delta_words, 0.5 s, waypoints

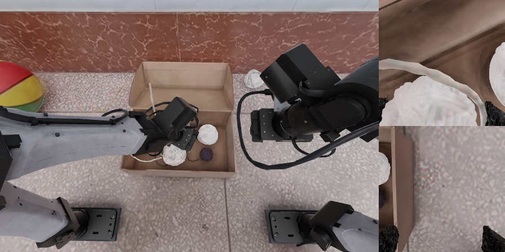R 191 398 168, 1 97 25, 100 0 -1, 71. L -28 543 228, 25 87 42, 86 0 -51, 78. Camera 588, -1 91 42, 100 1 0

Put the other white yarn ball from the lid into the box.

R close 1 L left 5 up 17 near 1 tipnear 1 cw 3 tipleft 2 open 1
